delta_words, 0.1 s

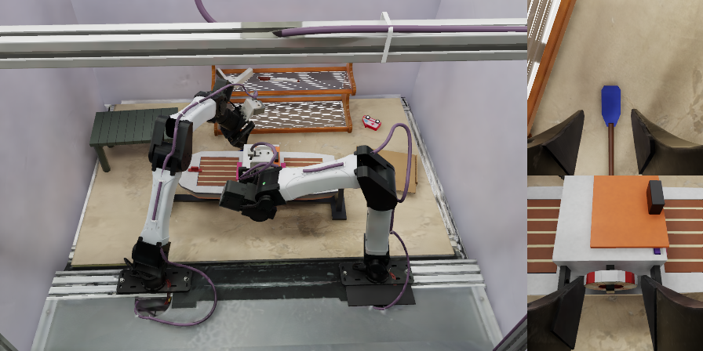R -8 997 839, 1 34 94, 100 -2 -1, 61. L -77 1110 1128, 55 79 27, 44 1 -90, 49. Camera 1172, 0 75 66, 100 0 0

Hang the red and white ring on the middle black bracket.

R left 2 down 1 away 4 tipnear 1 tipleft 1 open 5 L right 0 open 1
